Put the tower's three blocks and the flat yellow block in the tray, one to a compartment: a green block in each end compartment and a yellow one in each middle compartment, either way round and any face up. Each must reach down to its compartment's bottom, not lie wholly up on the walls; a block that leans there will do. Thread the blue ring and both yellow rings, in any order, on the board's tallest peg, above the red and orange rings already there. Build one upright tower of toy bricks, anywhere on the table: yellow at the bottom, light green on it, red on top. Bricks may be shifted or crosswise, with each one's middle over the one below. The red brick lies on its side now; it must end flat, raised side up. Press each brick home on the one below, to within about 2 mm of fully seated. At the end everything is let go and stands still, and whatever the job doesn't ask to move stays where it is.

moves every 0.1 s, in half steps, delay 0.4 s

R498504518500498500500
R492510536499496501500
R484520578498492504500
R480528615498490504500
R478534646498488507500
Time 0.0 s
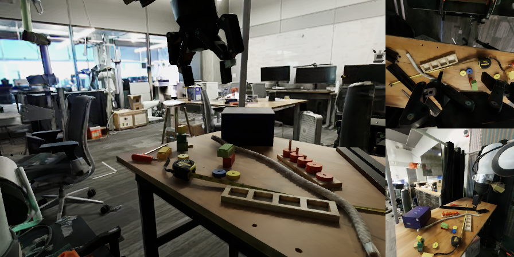C512 R510509356513599506427506569080e416422270

R478538662497488508500
R481540670497488508500
R482542675495488510500
R481542676497488511500
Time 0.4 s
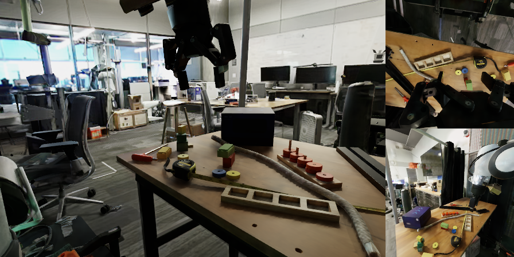C512 R507512364513599506424506565080e420420274

R479542677497490511500
R479542677497490511500
R479542677498490510500
R481542676497488508500
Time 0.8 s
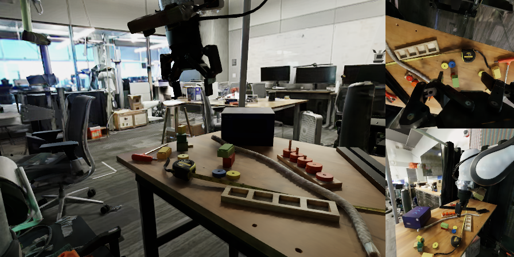C512 R503517386510599505419506558080e433415288

R484542673495488507500
R485542675495488507500
R484542673494488505500
R484540662493488507500
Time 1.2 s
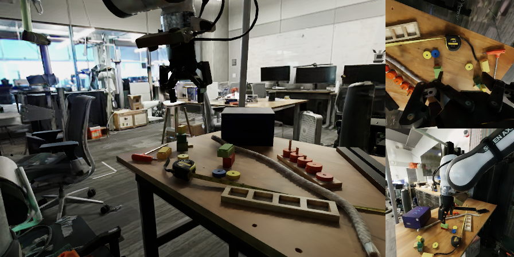C512 R498523409505600504414503552080e446415305

R485536651493490507500
R491526618494494505500
R496518592494496503500
R503508557
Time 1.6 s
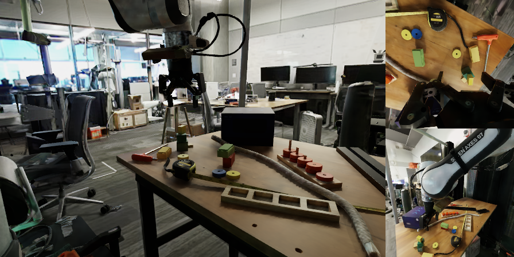C512 R494529432503600503410501544080e457420323

R505498533
R505492517
R504490507
R503492506
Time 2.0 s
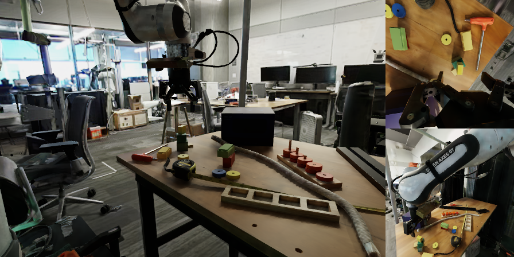C512 R491534448500600502408499540080e463428336

R501494504
R501496504
hold
hold
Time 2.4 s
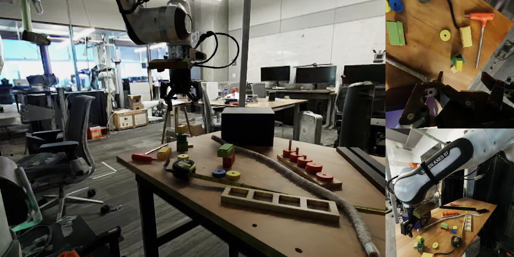C512 R492534451500600501408499539080e465430339

hold
hold
hold
hold
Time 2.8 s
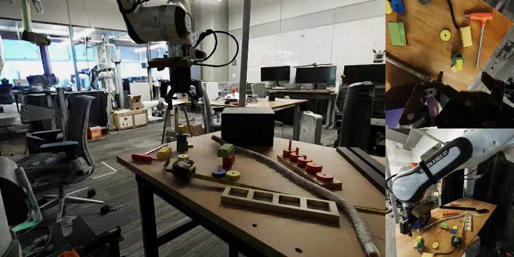C512 R492533451500600500408500540080e465430339

hold
R499514499500500500460
R497528497500500500460
R497544497500500500460
R496550498500500500466
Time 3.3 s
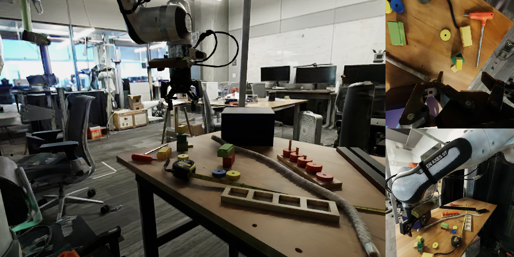C512 R492534451500600500409500540080e465431340

R497542500503500500474
R499528501504500499483
R500514500504500499492
R501516499
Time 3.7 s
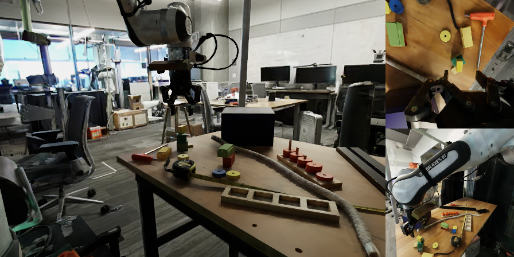C512 R492537451500600498408500540056e465432341

R501520499
R501526499
R500524497
R500524497
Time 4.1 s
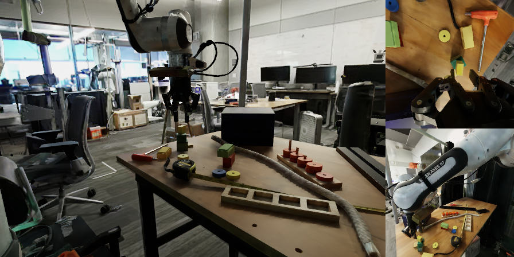C512 R492541451499600498408500540034e466433342

R500522497
R503524497
R503526497
R503522497
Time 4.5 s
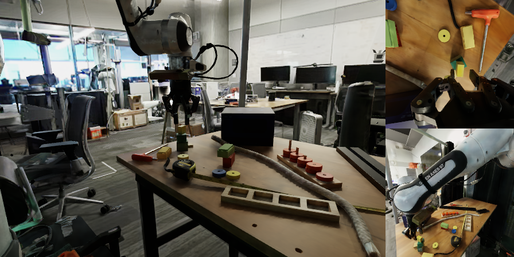C512 R491543451499600498408500540035e467434343

R503516497
R503510497
R503506497
R503504495
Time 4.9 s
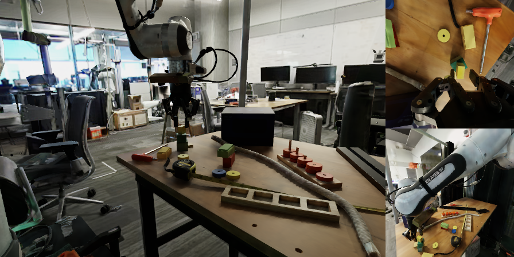C512 R491546451499600498408500540035e467435344

R503500492
R502496493
R500494494501500499465
R500492494501500499465
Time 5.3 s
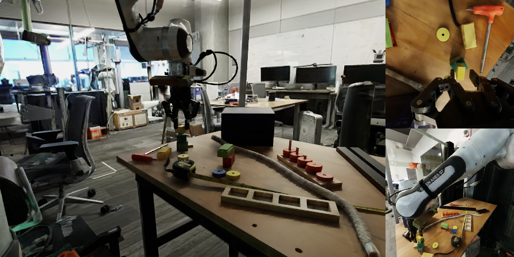C512 R491547452499600499408499540035e468435344

R499492496500500500469
R499494496500500500477
R499498499500500500485
R499502499500500500487
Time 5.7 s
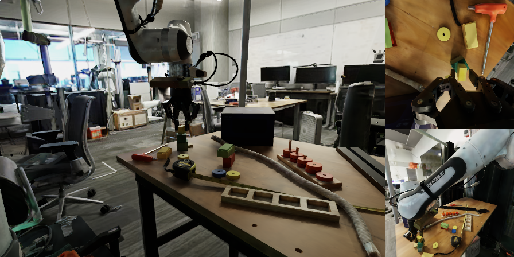C512 R492548452500600500408500540027e467435344

R500502500499502501487
R499502501500502500486
hold
hold
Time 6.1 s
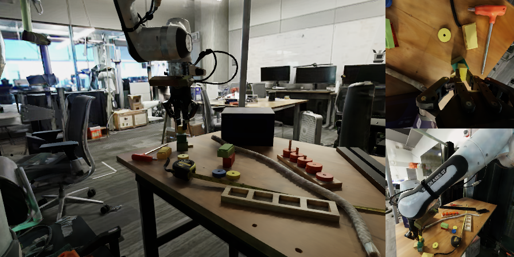C512 R492547451500600500408500540014e467434343

hold
hold
hold
hold
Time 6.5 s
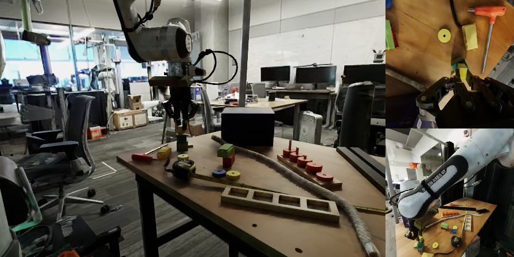C512 R492547451500600500409500541014e467434343

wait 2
R505476493
R509452484
R532450439499498501490
R550458391496498504490
R565474348493496507490
R572484325493494507490
R569488322493492507490
R563488325494492505490
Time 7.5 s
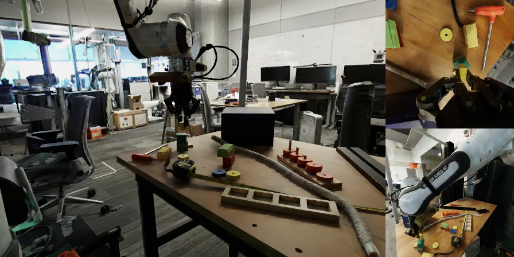C512 R494543449502600501409501542014e466431340

R559488332497492505490
R559488335498492504490
R558488337498492504490
R560488339498492504490
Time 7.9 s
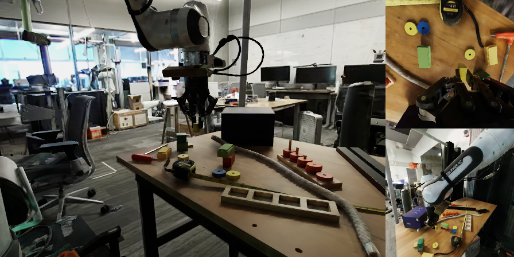C512 R507541427500600496409501542014e465424329

R560488342500492503490
R561488343500492503490
R561492346500492503490
R561494349498490504490
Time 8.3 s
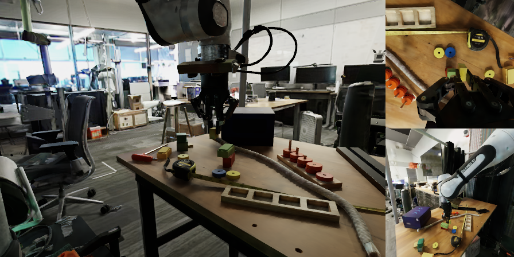C512 R518540402498600493409501542014e461419318

R554512371500490503490
R546528389500490503490
R531554424501492501490
R523574447500492500490
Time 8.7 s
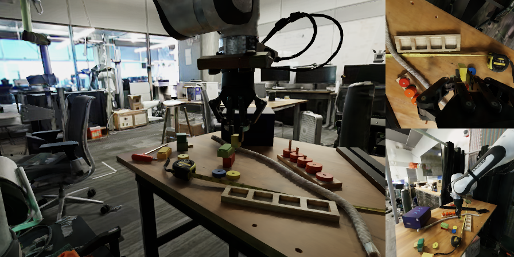C512 R529540378497600491409501541014e458416309

R517582468500490500490
R517584480499490501490
R515562489499492501490
R516538494499492501490
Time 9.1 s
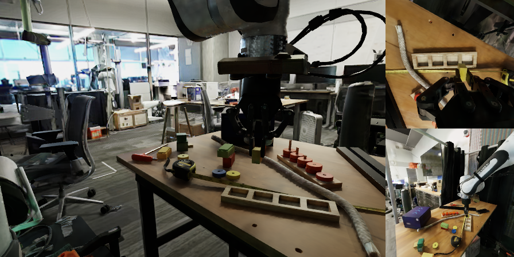C512 R536544362496599491409500541014e458416306

R514518498500492500490
R514506498500492500490
R514502498500492500490
R514502498500492500490
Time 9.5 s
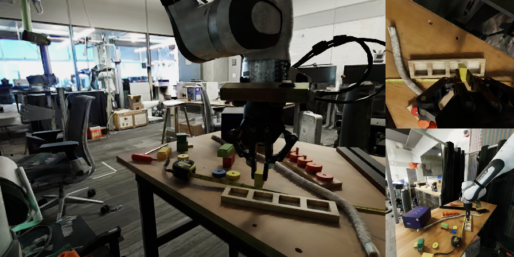C512 R536554359496599491409500541014e462417308

R513502499500494500490
R510502502
R505502506
R504504507
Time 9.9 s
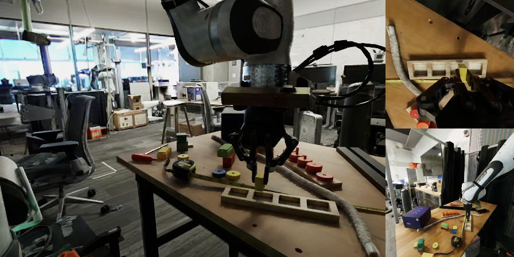C512 R536555358496599491408500540014e464417309

R501502507
hold
hold
hold
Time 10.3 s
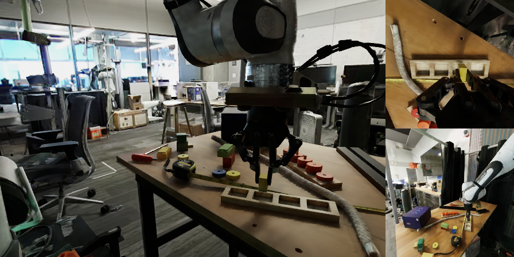C512 R537555358496599491407500538014e464417309

hold
hold
R499506499
R499512499
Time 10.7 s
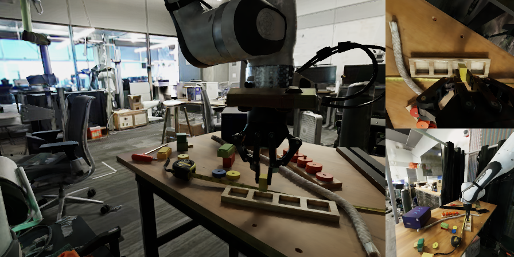C512 R538556359496599491407500537014e465418309

R500512500
R501514501
R503514503
R504512507
R504512507
R505512509
R505512509
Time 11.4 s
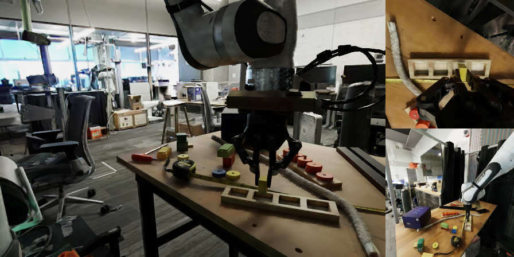C512 R538557359495599490407499537014e466418310

R504514507
R504514504
R503510503
R503506503
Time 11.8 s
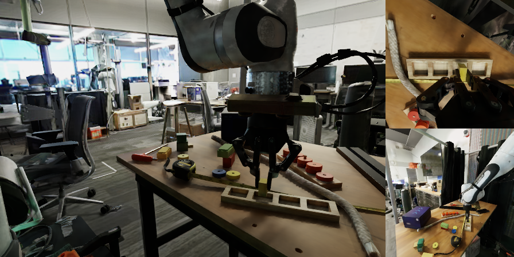C512 R538559359495599490407499537014e467419311

R503504503
hold
hold
hold
